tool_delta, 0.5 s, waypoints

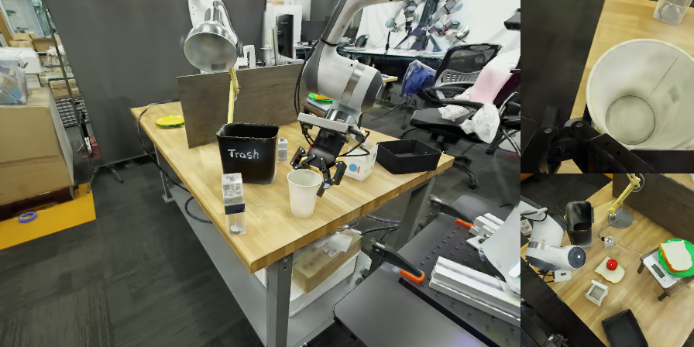R 111 376 575, -48 75 -46, -70 -1 71, 83. Camera 445, -1 49 87, 100 2 0

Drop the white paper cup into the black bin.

R522500476501501500499
